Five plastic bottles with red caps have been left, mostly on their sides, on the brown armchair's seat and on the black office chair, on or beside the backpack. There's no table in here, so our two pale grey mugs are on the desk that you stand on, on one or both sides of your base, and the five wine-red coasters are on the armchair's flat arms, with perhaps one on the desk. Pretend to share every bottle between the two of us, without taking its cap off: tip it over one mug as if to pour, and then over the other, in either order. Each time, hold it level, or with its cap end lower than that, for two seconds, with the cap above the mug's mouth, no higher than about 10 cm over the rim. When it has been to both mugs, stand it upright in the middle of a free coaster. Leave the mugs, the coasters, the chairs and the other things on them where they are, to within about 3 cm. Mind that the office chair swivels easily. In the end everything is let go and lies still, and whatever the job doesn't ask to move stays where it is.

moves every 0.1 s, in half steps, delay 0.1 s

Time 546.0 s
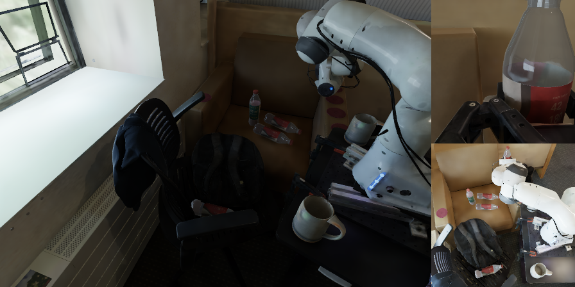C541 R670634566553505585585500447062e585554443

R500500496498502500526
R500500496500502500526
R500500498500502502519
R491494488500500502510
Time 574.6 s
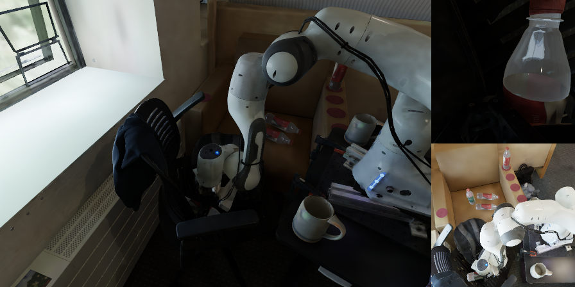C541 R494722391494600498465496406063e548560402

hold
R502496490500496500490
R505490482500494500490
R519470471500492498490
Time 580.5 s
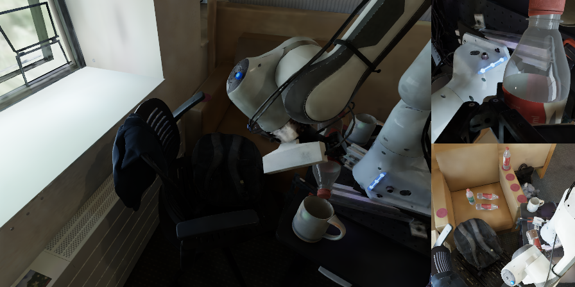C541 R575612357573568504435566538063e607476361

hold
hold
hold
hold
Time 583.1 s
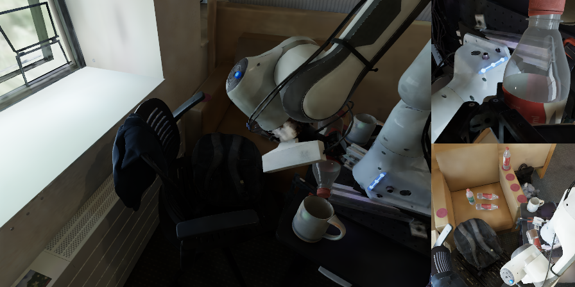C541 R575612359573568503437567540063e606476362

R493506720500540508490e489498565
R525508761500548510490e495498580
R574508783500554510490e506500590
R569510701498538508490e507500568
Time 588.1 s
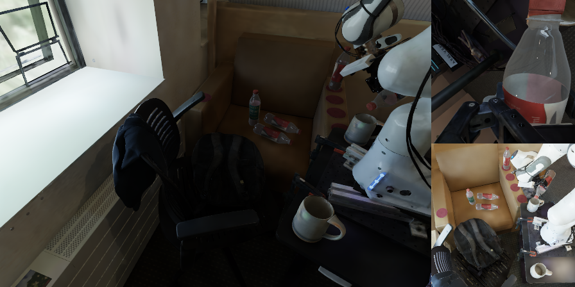C541 R659612439549570449490563577063e624476390

R485506513500500506490e500502508
R465512530501502512490e501506522
R438522549501502520490e504510540
R407536570499504530490e505518560
R378546589500504538490e503526580
R350556605500504546490e504534596
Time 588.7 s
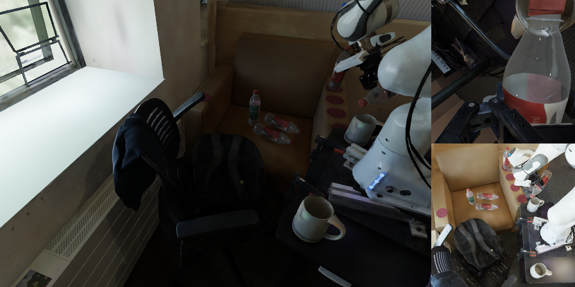C541 R652613445543575449487561578063e624477394

R325564618498504552490e501544610
R299568627499504558490e497556622
R274570634497506564490e494568630
R330554599498504548490e494556600
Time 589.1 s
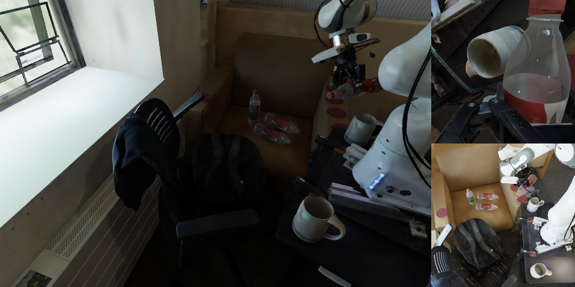C541 R628620460523583450475555580063e624482406

R316554600498504552490e490564603
R288552605499506558490e484576605
R241550619499510572490e477592615
R298540593498508554490e480576591
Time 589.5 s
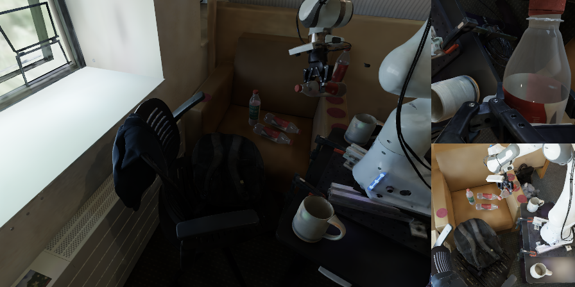C541 R599626475498586449463547580063e622490419

R284540595499508558490e474590593
R266534598499512564490e468602593
R226526610499516576490e460620598
R293522585501512558490e467598575
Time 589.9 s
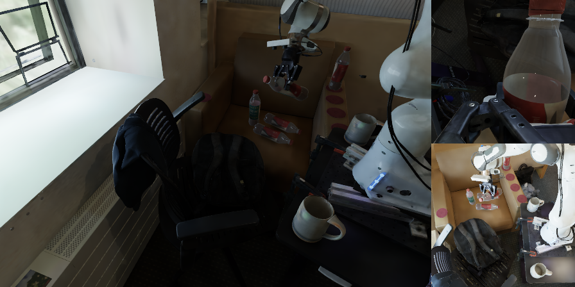C541 R566629488470581450455534582063e619501431

R289520585501514560490e461610572
R284512587501520564490e459620568
R260500600499526574490e451634566
R258496603499530574490e445648560
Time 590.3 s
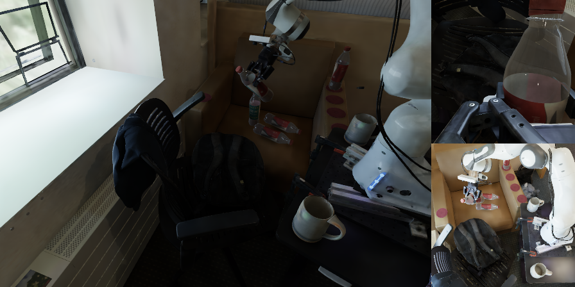C541 R538629498446570453452521585063e615512440

R274496602499532572490e440656553
R300498601499534568490e442656541
R330500599499536564490e443652530
R358502596497538558490e447646520
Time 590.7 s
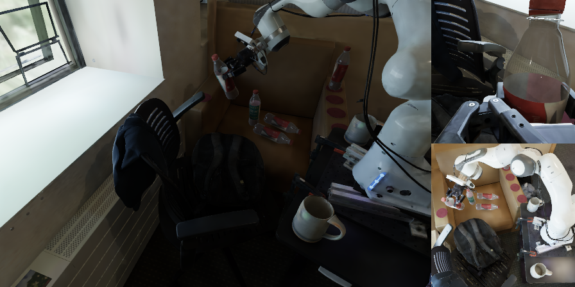C541 R502624511416541463461504592063e607532447

R384506591496538550490e450636510
R405508582496536544490e454624502
R423512573498532536490e458610498
R439514561497528530490e462596494
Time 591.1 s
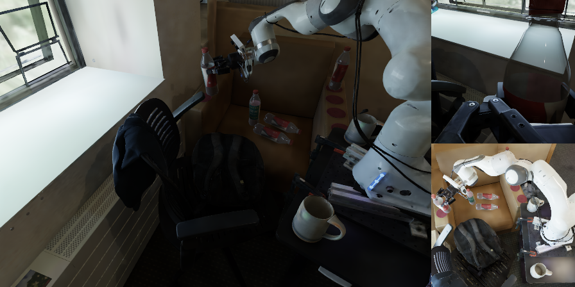C541 R487622523404517478477497597063e602548449

R452516548497524522490e468578491
R465518534499518514490e474558491
R473518521498512508490e480540493
R479518513498508502490
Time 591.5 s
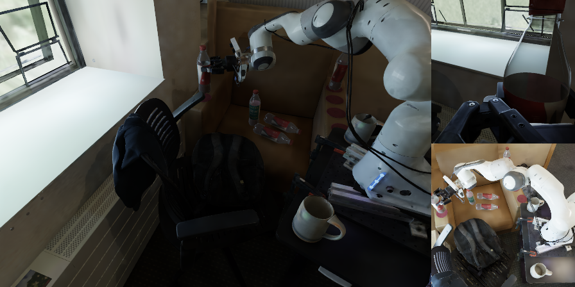C541 R482622529401505487486496599063e599557449

R480518507498506500490
R482518501498506500490
R482518499496506500490
R482520497496506500490
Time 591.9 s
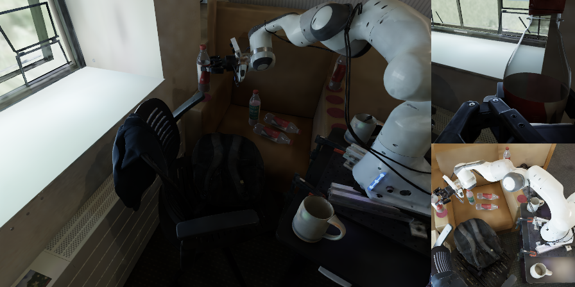C541 R482621531401504488488495599063e599559449

R484520497
R488514499
R496506500
hold
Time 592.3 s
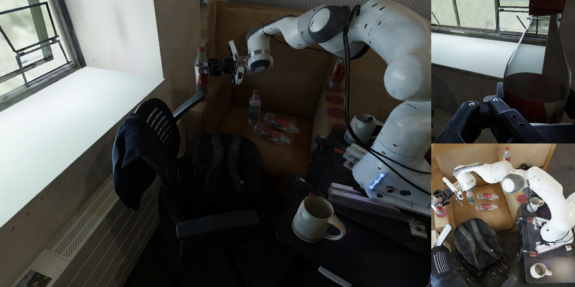C541 R479624530401504490490497599063e597560448

R504498504
R504498502
R504500500
R504500498
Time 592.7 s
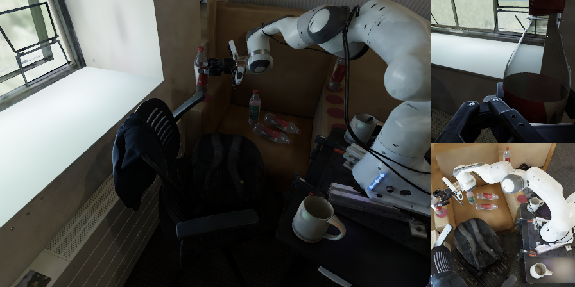C541 R479624531401504491490496599063e597560448

R504502498
R504502498
R504500498
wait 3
R502504498
R504510498
R506520498
R506526498
R504524498
R500522500
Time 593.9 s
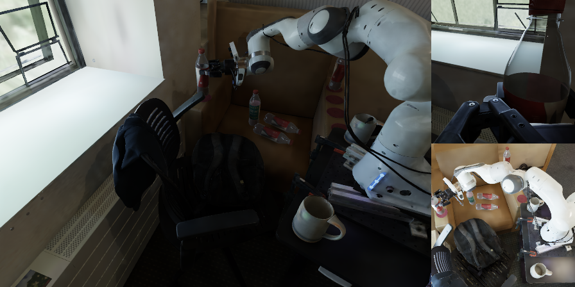C541 R480627531401505491491497600063e597561448

R498518502
R498518502
R496514500
R494514498
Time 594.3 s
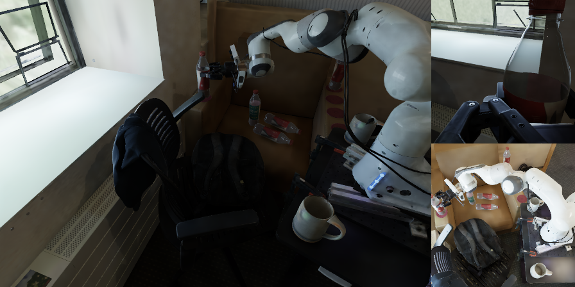C541 R481630531400505492492497600063e597563448

R492514496
R492512496
R492510496
R490510496
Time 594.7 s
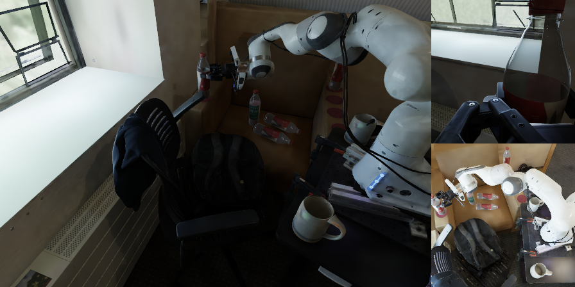C541 R481631531400504492492497600063e597565448

R490510496
R492510496
R492510494
R496510496
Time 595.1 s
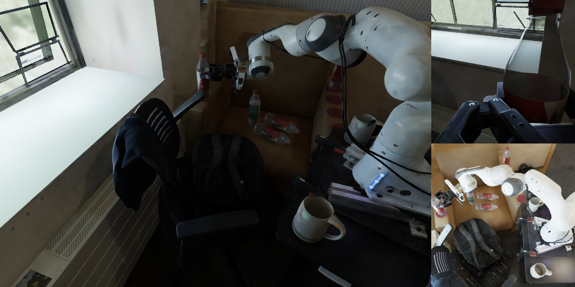C541 R481631531400503491491496600063e596566447

R498508496
R502508498
R502508498
R504508500
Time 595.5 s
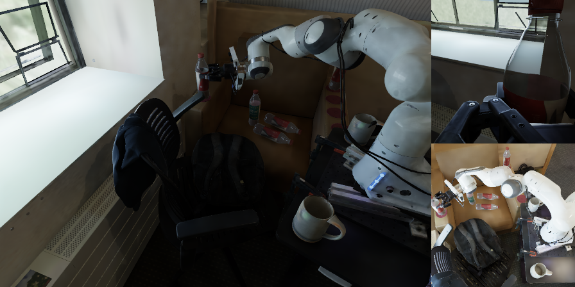C541 R480631531401503490490496599063e596568447

R504508500
R504508500
R504508498
R504508498
R504508498
R502506498
R502506498
R502506498500500500526
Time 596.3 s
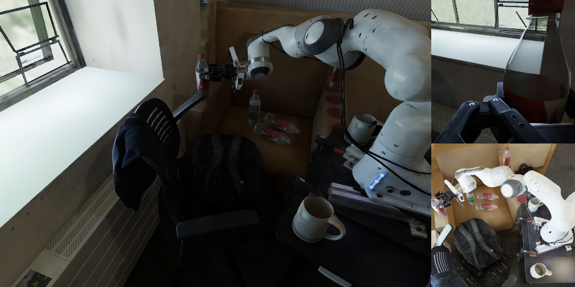C541 R480631531401503490490496599063e596568447

R504506498500500500526
R504506498500500500526
R500494502500500502518
R510474506500500504509
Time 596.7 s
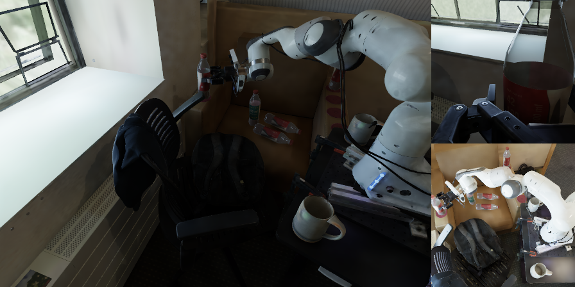C541 R481635530401505490489497599084e596569447

R524464511
R553452512
R575444511
R582438504
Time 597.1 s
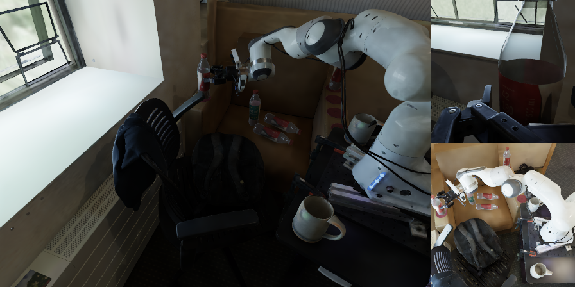C541 R484634532401505491491497600088e598567448

R598412498
R606390493502496504500
R597368486502496504500
R585356480504496502500
